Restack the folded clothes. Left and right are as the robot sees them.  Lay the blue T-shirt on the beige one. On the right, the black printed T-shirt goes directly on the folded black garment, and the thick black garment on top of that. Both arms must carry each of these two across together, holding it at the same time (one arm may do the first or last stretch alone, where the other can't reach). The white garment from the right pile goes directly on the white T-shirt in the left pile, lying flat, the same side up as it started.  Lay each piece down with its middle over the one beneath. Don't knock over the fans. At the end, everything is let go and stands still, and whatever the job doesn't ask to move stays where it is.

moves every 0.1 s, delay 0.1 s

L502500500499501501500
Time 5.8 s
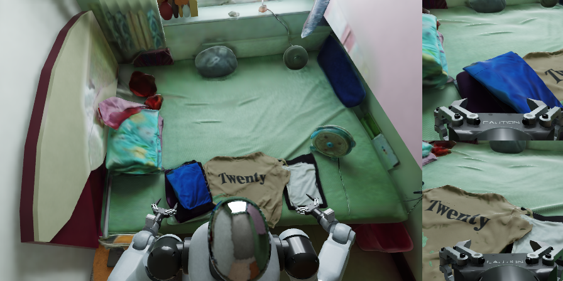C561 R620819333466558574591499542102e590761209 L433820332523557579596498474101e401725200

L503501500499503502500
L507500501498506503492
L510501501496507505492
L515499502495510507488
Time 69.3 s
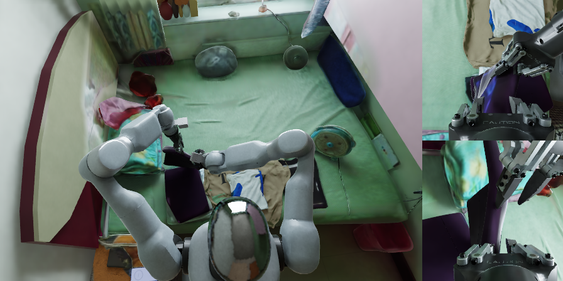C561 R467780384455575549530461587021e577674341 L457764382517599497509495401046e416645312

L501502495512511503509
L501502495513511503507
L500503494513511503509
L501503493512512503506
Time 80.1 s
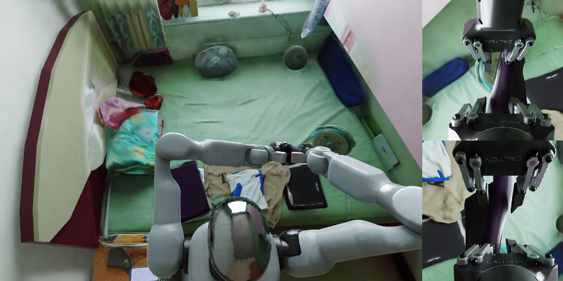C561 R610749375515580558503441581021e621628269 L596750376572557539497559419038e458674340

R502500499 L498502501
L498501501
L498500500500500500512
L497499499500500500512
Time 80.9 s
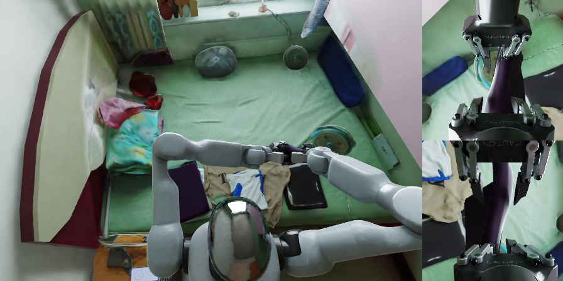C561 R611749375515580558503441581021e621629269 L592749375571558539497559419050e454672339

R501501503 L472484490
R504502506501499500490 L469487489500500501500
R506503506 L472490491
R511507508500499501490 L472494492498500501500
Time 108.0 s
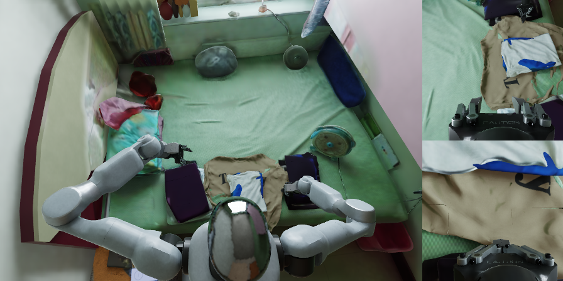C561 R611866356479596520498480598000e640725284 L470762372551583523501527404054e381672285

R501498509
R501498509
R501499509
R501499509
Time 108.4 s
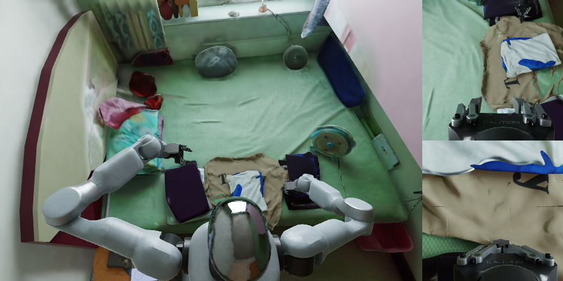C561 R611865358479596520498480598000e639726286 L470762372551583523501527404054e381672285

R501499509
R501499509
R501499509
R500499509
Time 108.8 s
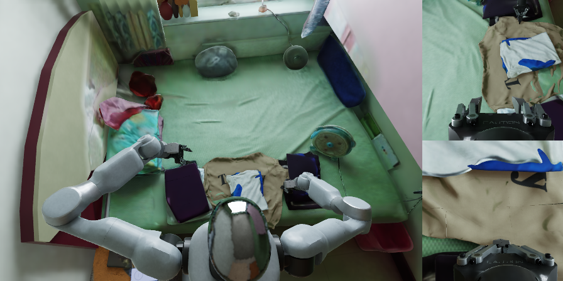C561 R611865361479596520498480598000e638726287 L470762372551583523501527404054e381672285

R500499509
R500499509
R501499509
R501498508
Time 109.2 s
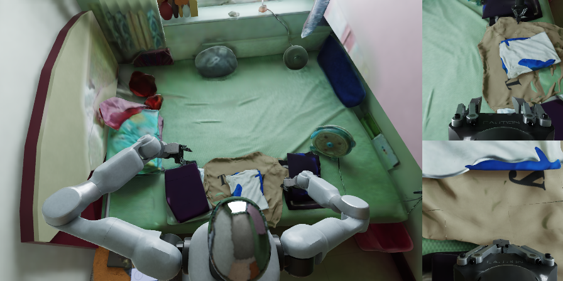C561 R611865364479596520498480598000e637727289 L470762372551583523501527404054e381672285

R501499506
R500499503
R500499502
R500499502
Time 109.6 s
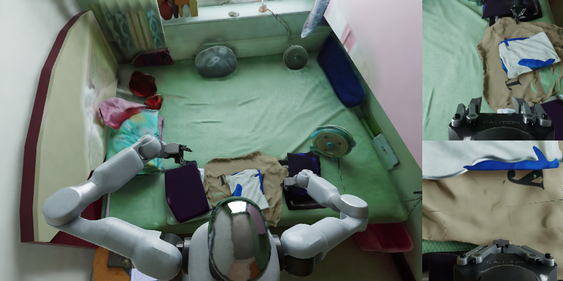C561 R611865365479596520498479598000e637728289 L470762372551583523501527404054e381672285

R500499502
R500499502
hold
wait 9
R500498498 L499503497500499501500
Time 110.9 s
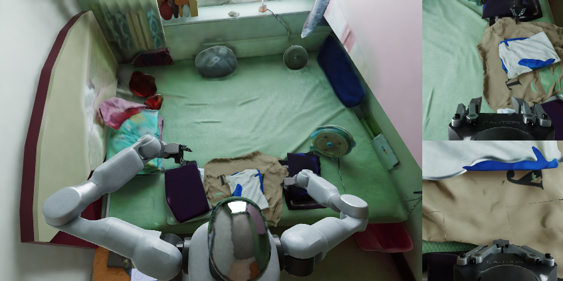C561 R611865365479596520498479598000e637727289 L470762372551583523501527404054e381673284

R500495497 L498507494501499502500
R499485494499500501514 L497515485503498502500
R498476491499500501513 L496522478504497502500
R497469493500500500522 L496526472504497502500
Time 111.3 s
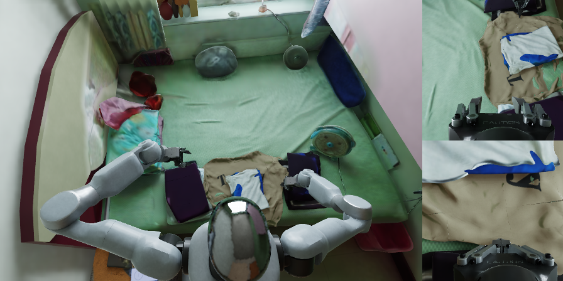C561 R611861364479596520499479598006e639724287 L468766370547583528503530405054e380675281

R494468494500500501514 L497526471504497503500
R493468495500500502509 L498525471503497503500
R494468496500500502511 L498525472504497502500
R493467497501500502509 L497526472504497502500e493522474
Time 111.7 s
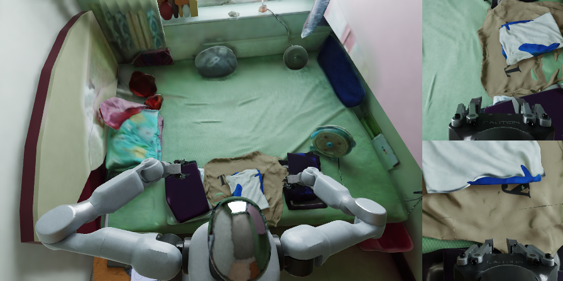C561 R611849363479595521500479598024e643717282 L466775361542584535506536407054e376681272

R493467498501500502506 L497527470503497502500
R495480497e505494488 L500514482503498501500
R495479498501500502508e504494487 L499516481502498501500
R494474495501501502508 L496521478504497503500
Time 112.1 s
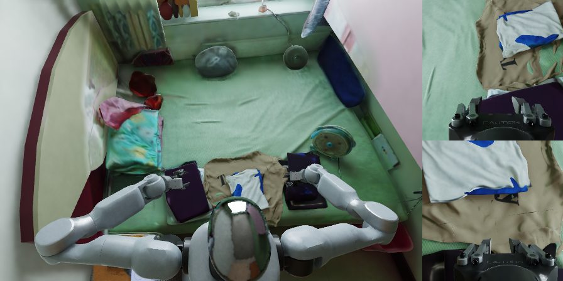C561 R608835364476594523501476597034e647711277 L463785352537582543510543410054e374689262

R495468496501501502506 L496528470504496503500
R494480498 L500516480
R496480499501501502509 L499516480501498501500
R494473497501501503508 L496521480504497502500
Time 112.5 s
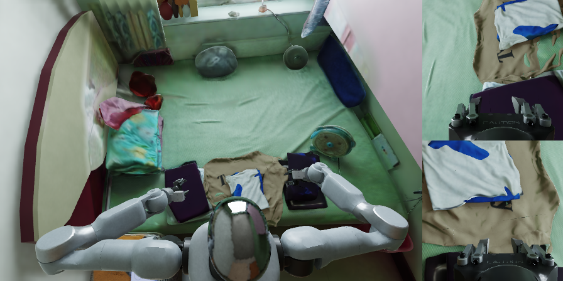C561 R607825363474593525503475597042e649706272 L461793344532581549512548413054e373692257

R495466498502501503506 L496528470503496502500
R495480498 L498517480502498502500
R495480498500500501509 L498516481502498502500
R494473497500501502508 L496520480505497502500
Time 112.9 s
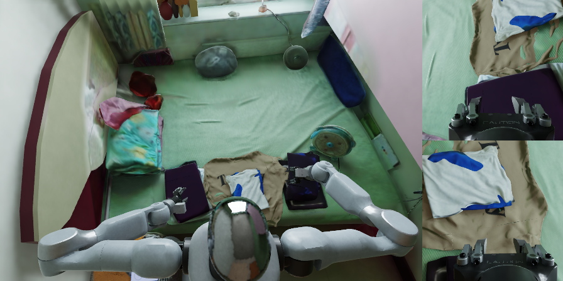C561 R605814363471592528506473596050e650701267 L459802336527579556514554417054e374693257

R495466500502501503506 L495528470503497503500
R496480498 L496519481
R495480498501500502509 L496519482502498502500e503509520
R494473498501501502508 L494522480505496503500e506517530
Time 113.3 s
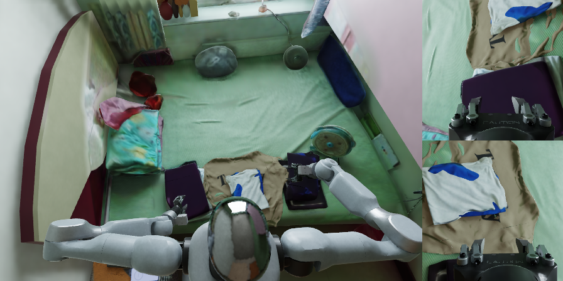C561 R604803363469590530508471595058e650697263 L458810328522576561516559421054e374694267

R495466499502501502506 L493528473503497503500
R495479499 L497516485502499502500
R496480498501500502509 L495518484502498502500
R495473497501501503508 L495521482505496503500
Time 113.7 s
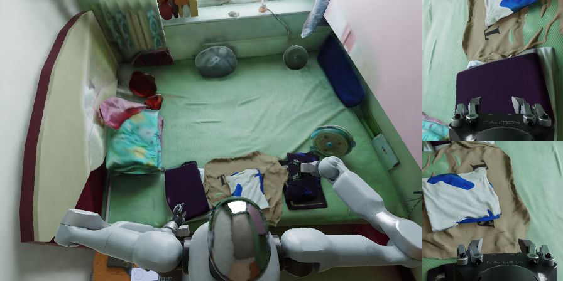C561 R602792364467588533510469594066e651693258 L455818320516574566517563425054e377702277

R496466500502501502506 L493528474504496503500
R496480499 L497517486503499502500
R496482499501501502500 L495520488503498502500e511525510
R495478497 L494525487504497502500e514536507
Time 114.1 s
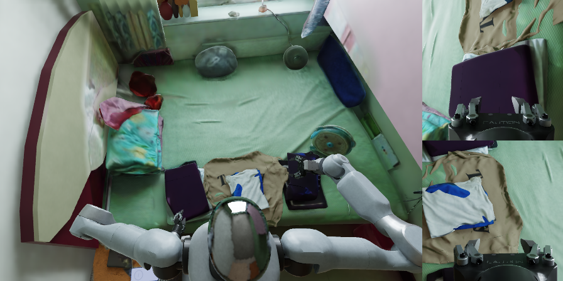C561 R600781364465586536513467593073e651690255 L453826312510570570519568429054e381715283

R497476499501501501500 L494528482503498503500
R496483499 L493526491503498502500
R498491498500500501500 L496525495502499501500
R498494498 L495522498502499502500e505519490
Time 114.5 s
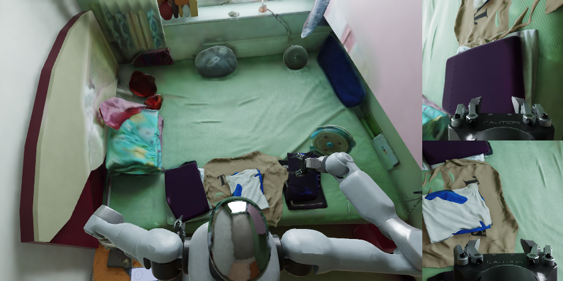C561 R599773364464585537515466593073e651688252 L451837307506568573519571433054e386728284

R499496498 L497515498e501513487
R499499498 L497512501
R499501498e500495500 L498511504
R500502497e500495500 L499511502
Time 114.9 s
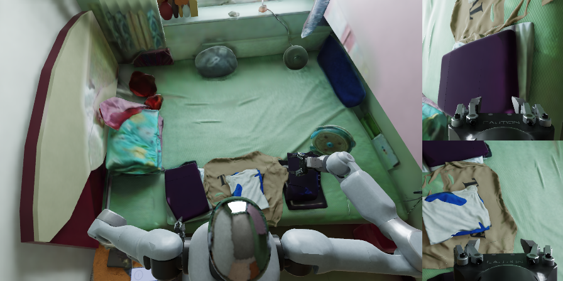C561 R598771364463585538515465593073e651688251 L450843307505567574518573434054e387733282

R500504496 L499509501e500506492
R499503497 L499508501e499505490
R499502498 L497505502501499500500
R500502498 L499505502
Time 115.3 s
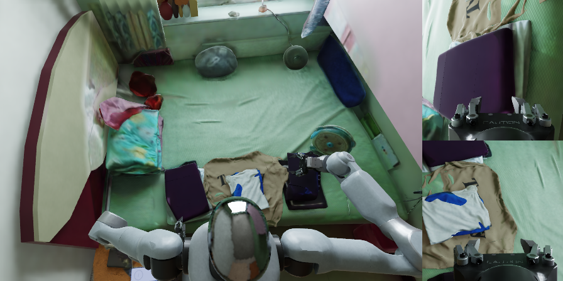C561 R599771364463585538515465593073e650687251 L450846307505567574519573434054e388734280

R500501498 L500506501
L500506502
L499504501e499502494
Le498500494
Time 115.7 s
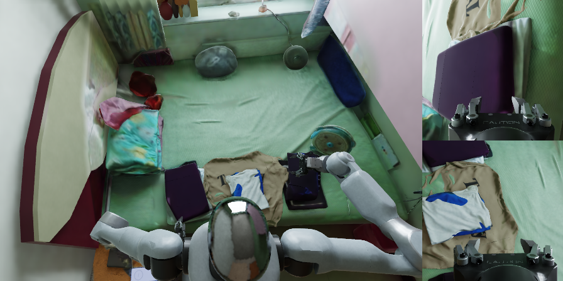C561 R599771364463585537515466593073e650687252 L450848308505566575519573434054e388736280

hold
hold
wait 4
L500502502
L500504504
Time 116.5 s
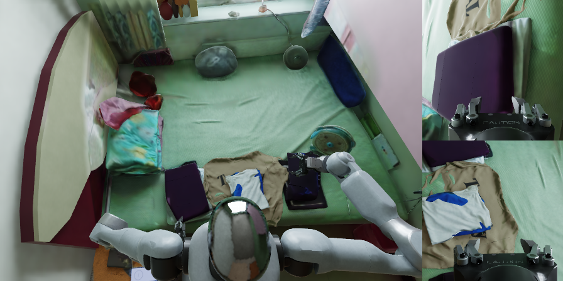C561 R599771363463585537515466593073e650687251 L450849308505566575519573434054e388736279

L501503504
L502503505
L502504506500501500500
L501503506
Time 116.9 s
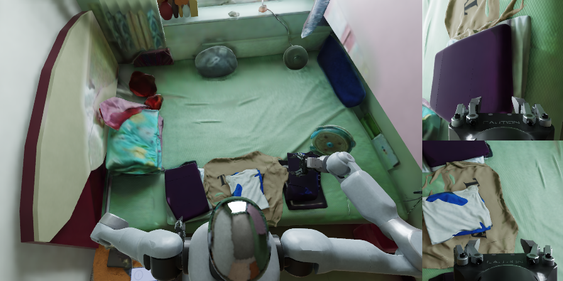C561 R599771363463585537515466593073e650687251 L450850309505567575519573434054e388736279

L501503505e499501496
L502505505e500502496
L500504504
L500503505
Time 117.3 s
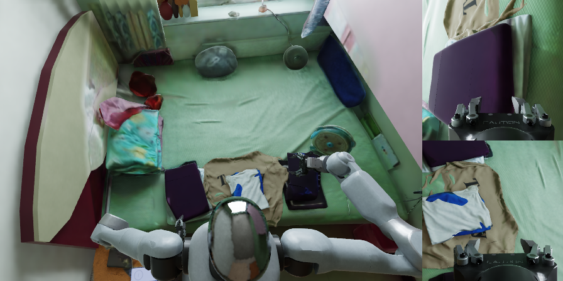C561 R599771363463585537515466593073e650687251 L450852311505566575518573434054e389737278

L501504504
L501503505
L502503504
L501504503
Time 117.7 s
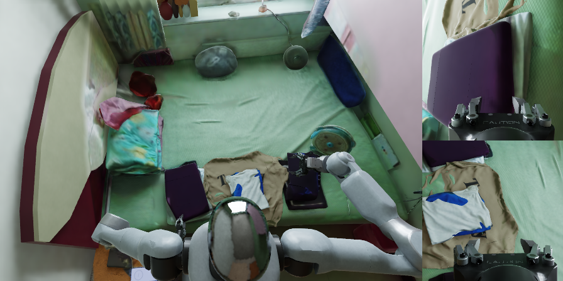C561 R599771363463585537515466593073e650687251 L450854312505566575518573434054e389738279

L501505503
L501505502
L501506501
L501507500
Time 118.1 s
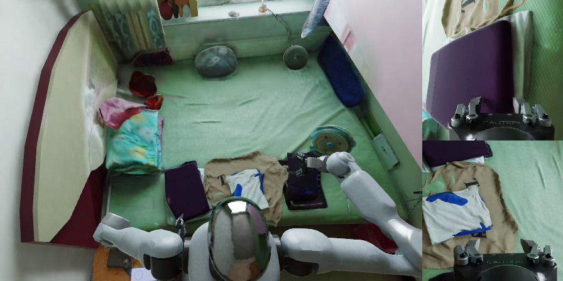C561 R599771363463585537515466593073e650687251 L450855313505566575518573434054e390739279

L501505500
L500500500
L500500500
L501499500
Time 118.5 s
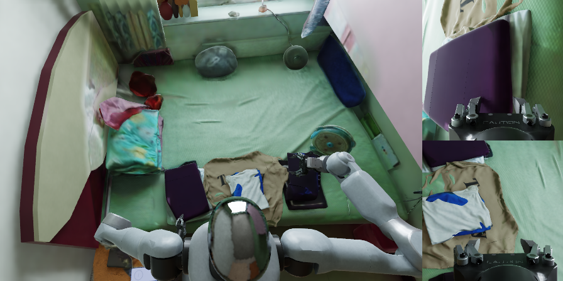C561 R599771363463585537515466593073e650687251 L450856313505566575518573434056e390739279

L501498499
hold
L501497501
L500496503
L500496504
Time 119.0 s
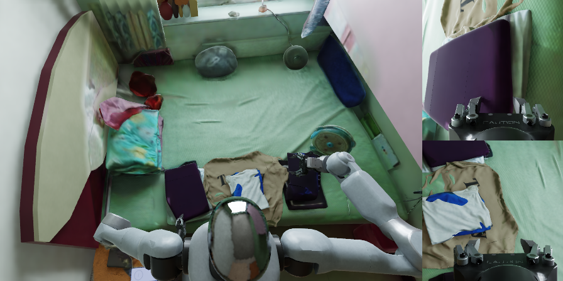C561 R599771363463585537515466593073e650687251 L449856313505566575518573434056e390739279

L501497503
L502498501500500500489
L502499500500500500489
L502499500500500500492
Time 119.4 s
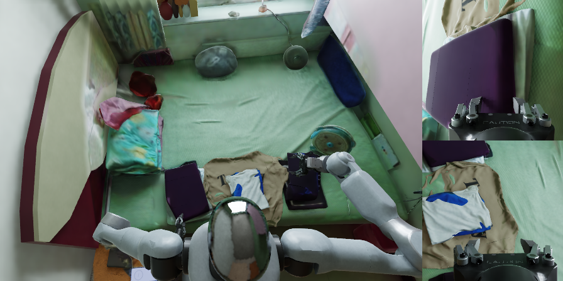C561 R599771363463585537515466593073e650687251 L449855314505567575518573434051e390738280

L502498501
L502498501
L501499501
L501499501501500499460
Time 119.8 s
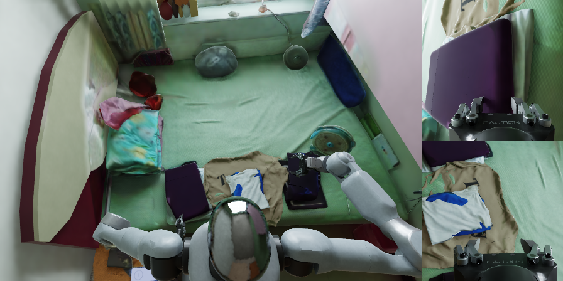C561 R599771363463585537515466593073e650687251 L449855314504567574518573434047e390738280

L501499501501500499460
L500500500500500500460
L499501500500500500460
L499501500500500500460
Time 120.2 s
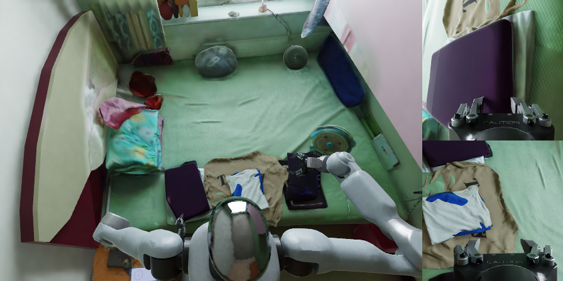C561 R599771363463585537515466593073e650687251 L449855314505566575518573434045e390738280

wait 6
L500497500499500500490
L500495501498500500490
L500488502496500499490
L500483503495500498490
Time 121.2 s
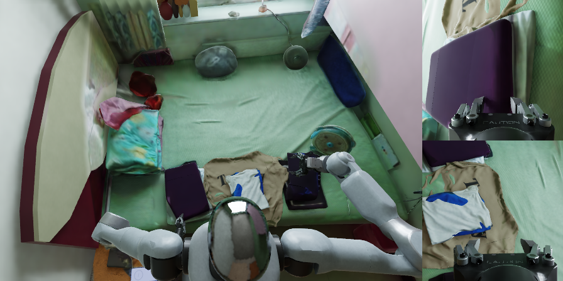C561 R599771363463585537515466593073e650687251 L449854314505568573518571432044e388735280

L500477505493500498460
L501473507490500497460
L502469511488500496460
L502468513488500495460
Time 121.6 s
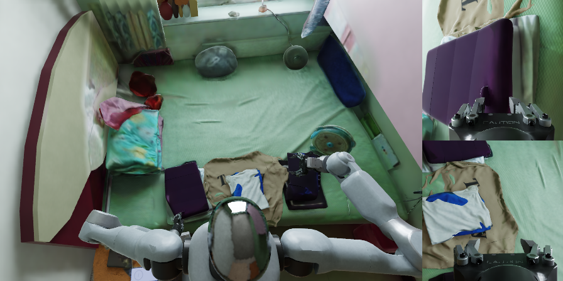C561 R599771363463585537515466593073e650687251 L448846316507578563520560423041e382722279

L501469516487500495490
L500470517486500495490
L499469522486500495490
L499468525487500496490
